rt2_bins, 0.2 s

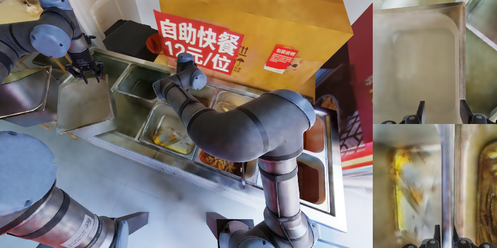R 633 -49 28, -33 12 -94, 88 -32 -35, 15. L 652 349 265, -7 20 -98, 33 -92 -21, 47. Camera 164 -104 788, 45 2 -90, 1 -100 -1

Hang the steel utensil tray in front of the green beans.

0 128 128 128 128 128 128 245 128 128 128 128 128 128 121
